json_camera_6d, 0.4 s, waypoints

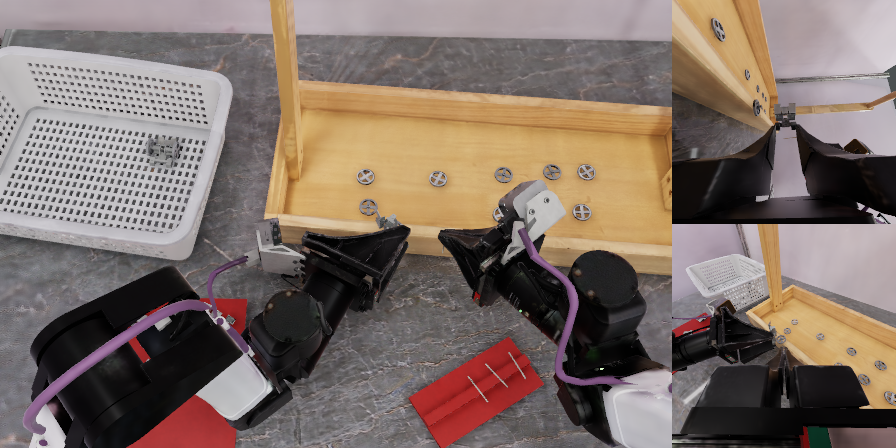R 129 14 791, -64 -62 45, 77 -55 33, 0. L 69 19 833, 48 -77 43, 1 -48 -88, 31. Camera 841, 0 -47 -88
{"right": {"position": [0.129, 0.014, 0.791], "rotation": [-0.043, -0.556, -0.830, 0.768, -0.549, 0.328], "gripper": 0.000}, "left": {"position": [0.069, 0.019, 0.833], "rotation": [-0.879, -0.420, 0.226, 0.006, -0.482, -0.876], "gripper": 0.031}}

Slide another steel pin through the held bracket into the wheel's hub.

{"right": {"position": [0.121, -0.005, 0.776], "rotation": [-0.009, -0.476, -0.879, 0.762, -0.572, 0.302], "gripper": 0.000}, "left": {"position": [0.069, 0.019, 0.833], "rotation": [-0.879, -0.420, 0.226, 0.005, -0.482, -0.876], "gripper": 0.000}}
